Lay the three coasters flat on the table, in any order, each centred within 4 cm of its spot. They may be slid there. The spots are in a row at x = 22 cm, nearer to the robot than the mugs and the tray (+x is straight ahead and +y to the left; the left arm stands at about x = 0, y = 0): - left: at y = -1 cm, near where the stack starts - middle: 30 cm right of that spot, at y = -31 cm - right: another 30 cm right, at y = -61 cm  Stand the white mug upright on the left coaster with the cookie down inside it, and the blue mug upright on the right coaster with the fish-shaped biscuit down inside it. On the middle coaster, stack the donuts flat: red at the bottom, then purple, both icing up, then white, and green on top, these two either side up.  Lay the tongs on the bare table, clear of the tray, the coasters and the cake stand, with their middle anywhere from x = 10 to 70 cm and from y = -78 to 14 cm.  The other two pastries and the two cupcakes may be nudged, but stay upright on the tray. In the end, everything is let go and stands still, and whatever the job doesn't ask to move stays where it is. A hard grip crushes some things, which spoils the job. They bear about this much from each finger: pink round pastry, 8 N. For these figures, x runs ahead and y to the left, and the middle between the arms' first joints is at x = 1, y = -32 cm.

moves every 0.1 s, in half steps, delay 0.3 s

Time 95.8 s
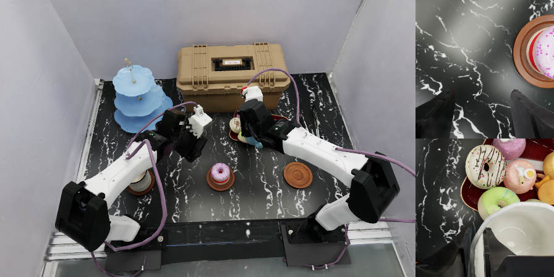C559 R531691377485560579598499519011 L488700359554573542563497423048

R549512462502494501490 L560490552511492497500
R546508462503492502490 L557494549509492496500
R544508461503492502490 L561490553509492496500
R560520450502492501490 L578490564510494495500
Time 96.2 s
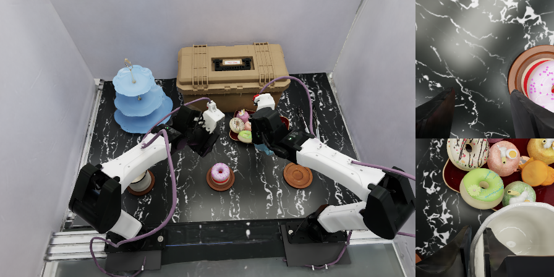C559 R539693371485559579598500519011 L498701364555573542562497422048

R549514462500494500490 L560492552509492496500
R547512461500492500490 L560496548509494496500
R547518456498492499490 L562494549509492496500
R562530444497492498490 L579492559511494497500
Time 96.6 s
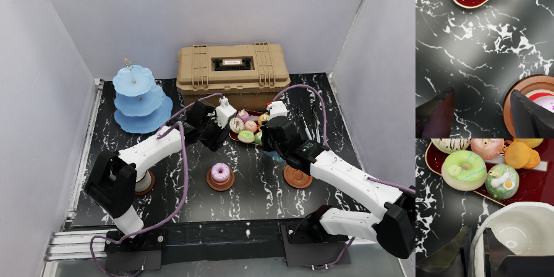C559 R547694366484557581598500519011 L508703370556572541561497421048

R550526453495492497490 L560494548509494496500
R547522453495490497490 L559498545508494498500
R546524451495488497490 L558496547507492497500
R558532442493490496490 L577494558508494498500
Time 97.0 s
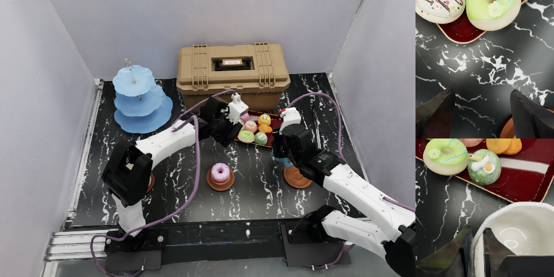C559 R556694360484555582598501518011 L518704375557572541560498420048

R545528448493490496490 L555498545505492499500
R533536457491488495490 L552506534503494502500
R523548462490486497490 L553508532501494503500
R529562459490486497490 L570504547504494500500
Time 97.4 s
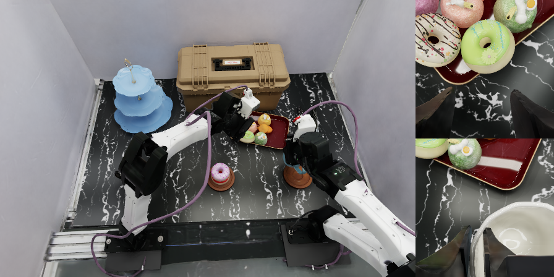C559 R565695354485554583599501517011 L529705381559569542559498419048

R521550466490488497490 L552506538503494502500
R505542477494486499490 L544512531501494503500
R487538490494486499490 L541510529500494504500
R485542493496486500490 L548502536502494501500
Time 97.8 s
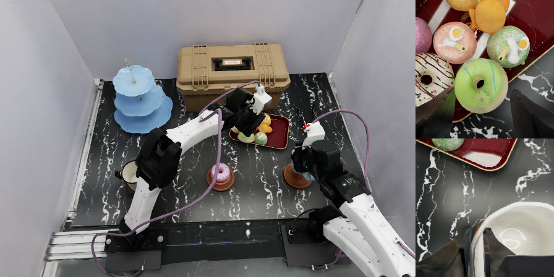C559 R572699349486555582599501516011 L540706386560568541557499418048

R487536499497488501490 L541506532502494501500
R486524503503490502490 L530510520500494504500
R485510505505490503490 L520514514500492504500
R487504506505490503490 L514512515500492504500
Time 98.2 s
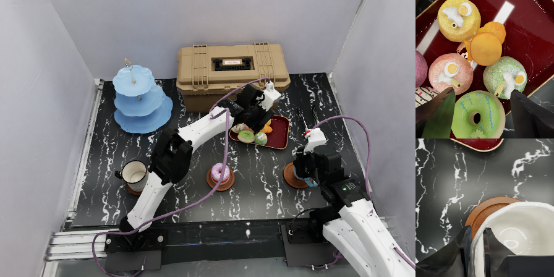C559 R573705346486559580599500517011 L548708391561568541556499417048

R487500506505492503490 L508512514501492503500
R487500506505492503490 L507512516502492504500
R488502504503492502490 L507512516502492504500
R488502504503492502490 L509508517503492502500
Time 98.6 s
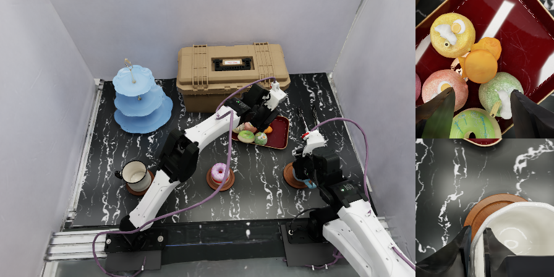C559 R573707346486559580598500518011 L553710393561569539556498417048

R489502503503492502490 L510508515503492502500
R492502502502494501490 L503506511502492501500
R495500501 L500502512503492502500
L497498510503492502500
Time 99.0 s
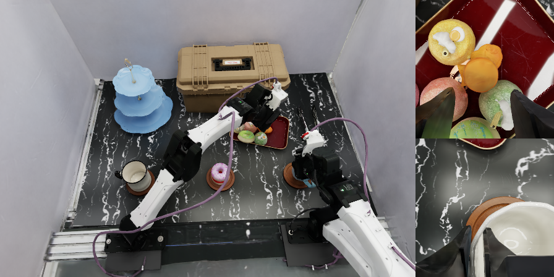C559 R573707347484558580598500519011 L555712394561569539556498417048

L498496511503492502500
L498496511503492502500
L498496511503492502500
L498498508502492501500
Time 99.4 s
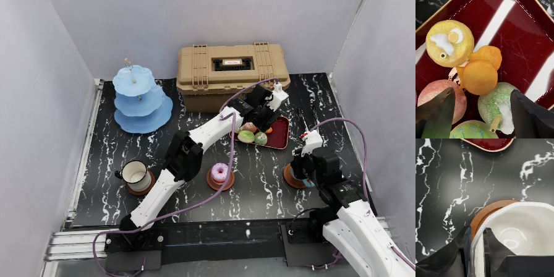C559 R572707347482557580598501521011 L555713394560570539555498417048

L497500505
hold
hold
hold
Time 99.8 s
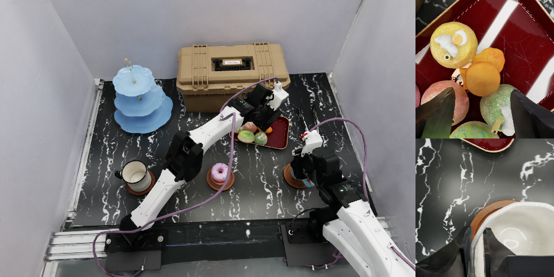C559 R572707347482557580598501521011 L555712395559569541557499418048

hold
hold
R500500500500500500522
R500500500500500500522
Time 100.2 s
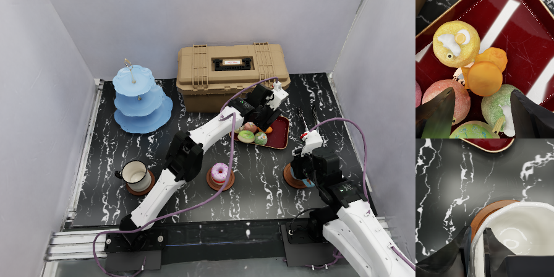C559 R572707347482557580598501521011 L555712395558570542559500419048

R500500500500500500520
R501508494
R503488490494500499500 L507520504
R503468490494500499500 L512538507
R503454490494500499500 L515552509
